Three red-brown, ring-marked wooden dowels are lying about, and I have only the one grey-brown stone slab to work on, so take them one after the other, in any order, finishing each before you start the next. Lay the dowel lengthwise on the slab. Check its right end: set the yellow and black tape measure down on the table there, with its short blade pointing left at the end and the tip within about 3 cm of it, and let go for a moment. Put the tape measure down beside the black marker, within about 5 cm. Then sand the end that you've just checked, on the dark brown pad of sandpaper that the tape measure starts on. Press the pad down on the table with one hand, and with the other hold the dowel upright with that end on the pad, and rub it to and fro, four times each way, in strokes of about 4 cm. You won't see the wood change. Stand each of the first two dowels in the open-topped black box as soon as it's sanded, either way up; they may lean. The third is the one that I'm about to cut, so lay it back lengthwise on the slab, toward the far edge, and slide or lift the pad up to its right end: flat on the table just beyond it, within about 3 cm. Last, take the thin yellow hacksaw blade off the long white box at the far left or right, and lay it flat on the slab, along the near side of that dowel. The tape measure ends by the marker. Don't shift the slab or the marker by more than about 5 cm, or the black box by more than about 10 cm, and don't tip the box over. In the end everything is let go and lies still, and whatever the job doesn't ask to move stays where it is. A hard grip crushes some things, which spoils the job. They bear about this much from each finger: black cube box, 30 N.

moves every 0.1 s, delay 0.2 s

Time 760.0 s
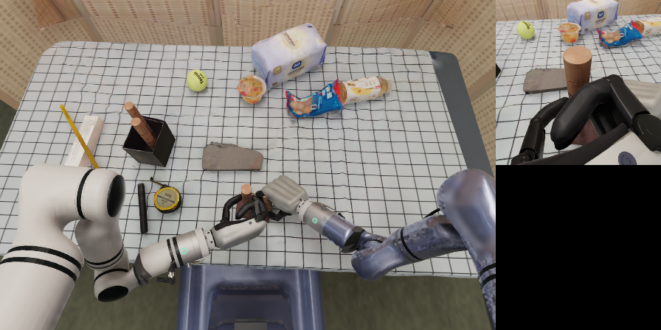C569 R513685288450580467445500583010e582589267 L500654290511554584599500487021e447586274

R501503499 L500506499e493503499
R501503498 L500503499e493501499
R501502498 L500502499
R501502499 L500502499
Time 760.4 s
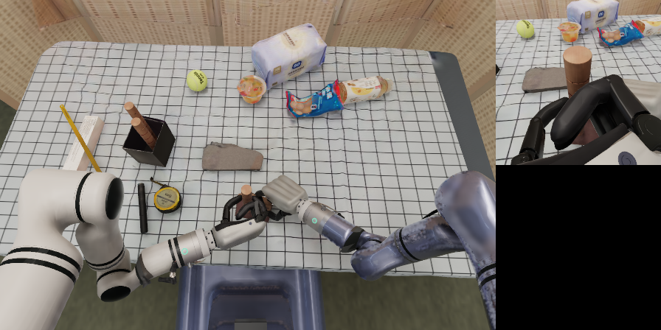C569 R513685288449580467445499583010e582589266 L500655290511554584599500487021e446587273

R501502499 L500502499
R501502498 L500502499
R501502499 L500502499
R501502499
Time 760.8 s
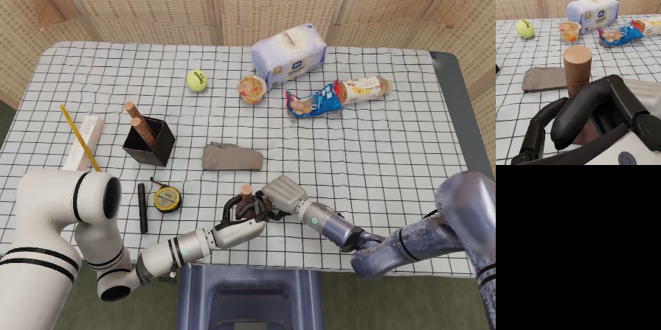C569 R513685288450580467445499583010e582589266 L500655290511554584599500487021e445587273

R501502499
R501502499
R501502499
R501502499
R501502499
R501502499
R501502499
R501502499
R501502499 L496500502
R501502499 L491498506
R501502499 L488498509
R501502499 L487499511
R501502499 L495499505
R501502499 L504500498
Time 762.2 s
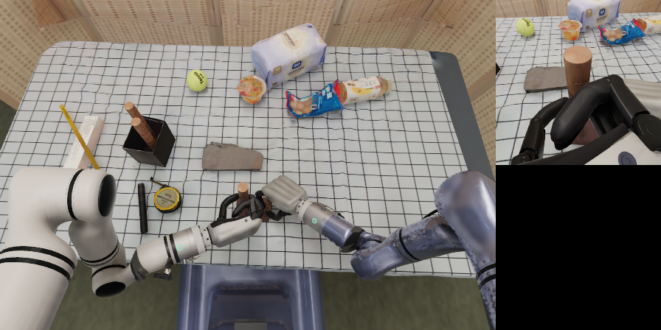C569 R513685288450580467445499583010e582589266 L497655291512555583599499486021e444586274

R501502498 L513500491
R501502498 L519499485
R501502499 L519500484
R501502499 L515500487e501503498
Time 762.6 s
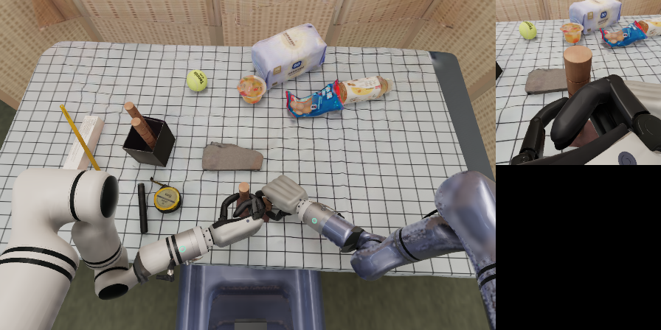C569 R513685288450580467445499583010e582589266 L499655290510553584599501488021e444587273

R501502499 L504500496e493499500
R501502498 L494499503
R501502498 L485499512
R501502499 L479499517
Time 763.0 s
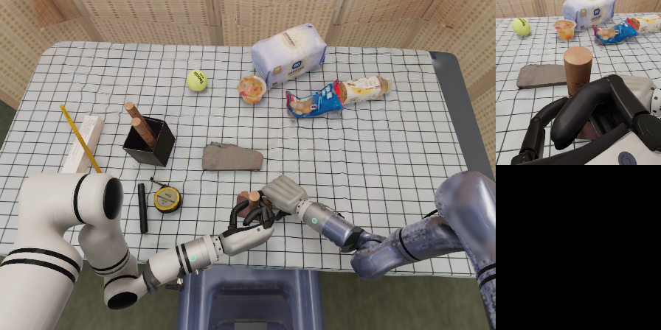C569 R513685288450580467445499583010e582589266 L503655286511555583599500487021e445588273

R501502499 L479499518
R501502498 L483499516
R501502499 L495499506
R501502499 L504500498
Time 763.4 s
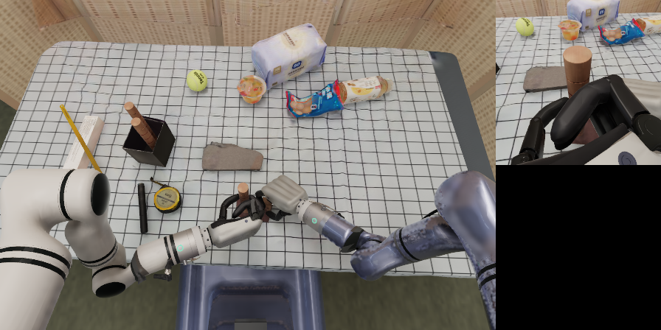C569 R513685288450580467445499583010e582589266 L497655291512555583599499486021e442586273

R501502498 L513500491
R501502498 L519499485
R501502499 L519500484
R501502499 L515500487
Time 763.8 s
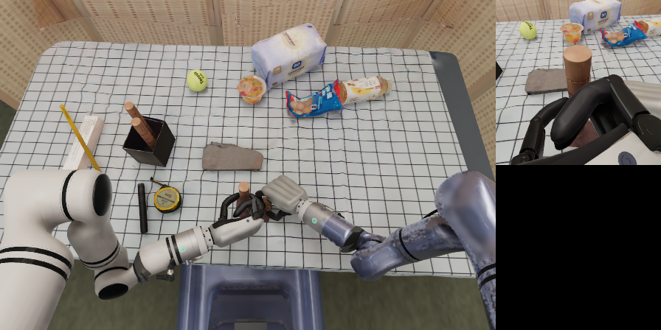C569 R513685288450580467445499583010e582589266 L499655290510553584599501488021e442587273

R501502498 L504500496
R501502498 L494499503e490496501
R501502499 L486499511e485493503
R501502499 L480499517
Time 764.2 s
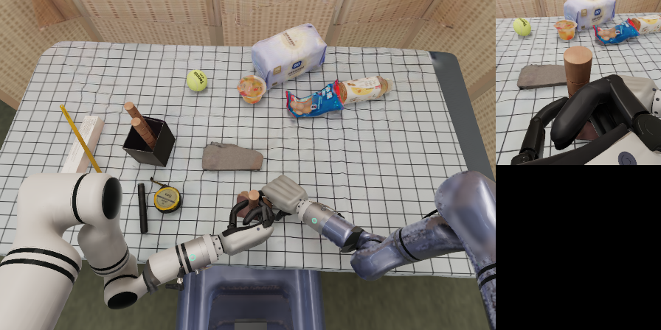C569 R513685288450580467445499583010e582589266 L503655287512555583599500486021e444588273

R501502498 L480499518
R501502498 L483499516
R501502499 L494499506
R501502499 L503499498
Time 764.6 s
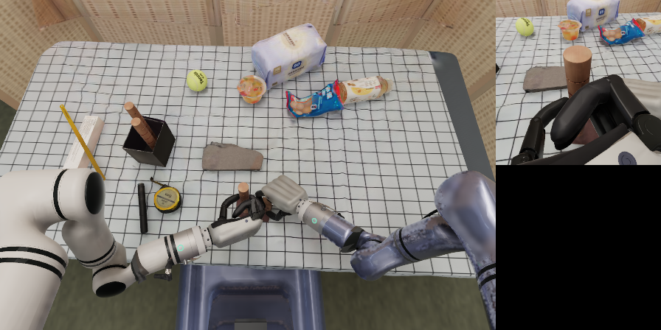C569 R513685288449580467445499583010e582589266 L497655291512555583599499486021e440586273

R501502498 L513500490
R501502498 L520499485
R501502499 L519500484
R501502499 L515500487
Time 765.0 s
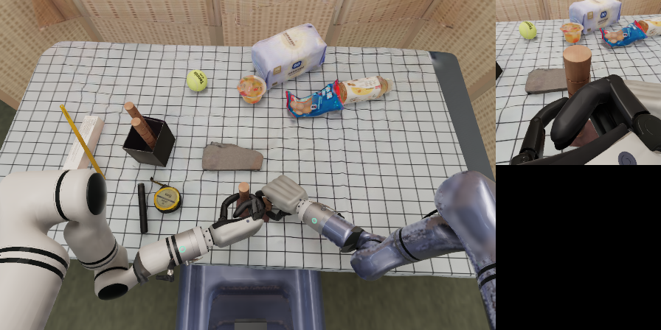C569 R513685288449580467445499583010e582589266 L500655289510553584599501488021e441587273

R501502498 L503499497
R501502498 L494499504
R501502499 L485499511
R501502499 L480499517
